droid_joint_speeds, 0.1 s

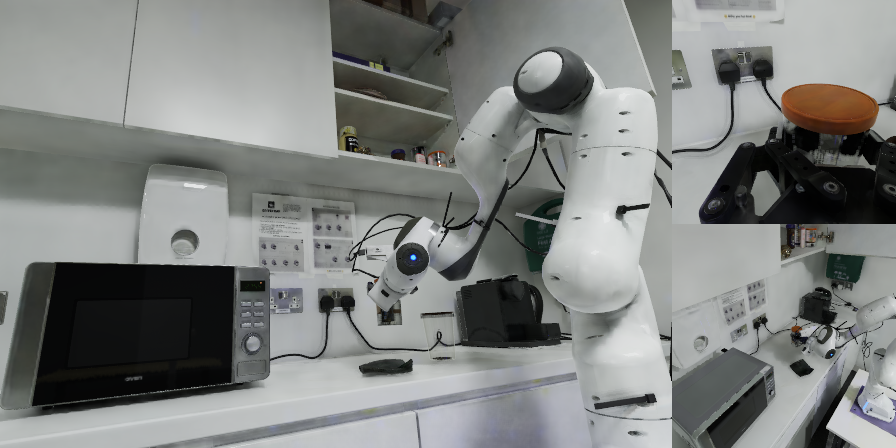R joints 22 -18 -7 -150 -126 133 -37, 566 40 198, 92 -35 -14, -36 -93 -2, 73. Camera -351 599 124, 88 -39 27, -39 -92 -5

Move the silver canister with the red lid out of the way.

[-0.02, -0.11, 0.00, 0.02, 0.08, 0.07, -0.15, 0.63]
